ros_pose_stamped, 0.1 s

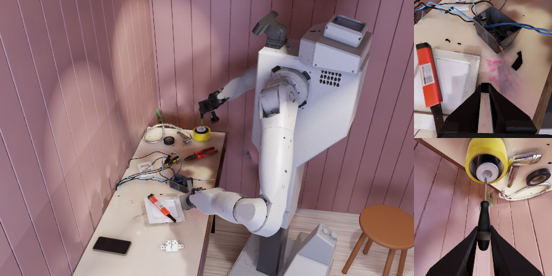R 572 -261 194, 64 -37 -68, 48 87 -2, 23. L 356 294 37, 56 -39 -73, -64 -76 -8, 16. Base. Camera -360 1457 1335, 38 -73 -56, -89 -46 0
right_pose: {position: {x: 0.5716, y: -0.2614, z: 0.1938}, orientation: {x: 0.226, y: 0.888, z: -0.107, w: 0.387}}
right_gripper: {position: 0.0235}
left_pose: {position: {x: 0.3562, y: 0.2945, z: 0.0367}, orientation: {x: 0.870, y: -0.332, z: 0.354, w: 0.087}}
left_gripper: {position: 0.0158}
base: {forward: 0.0000, left: 0.0000, turn_left: 0.000}

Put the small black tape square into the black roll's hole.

right_pose: {position: {x: 0.5790, y: -0.2637, z: 0.1851}, orientation: {x: 0.224, y: 0.887, z: -0.112, w: 0.389}}
right_gripper: {position: 0.0000}
left_pose: {position: {x: 0.3560, y: 0.2937, z: 0.0642}, orientation: {x: 0.856, y: -0.326, z: 0.390, w: 0.097}}
left_gripper: {position: 0.0135}
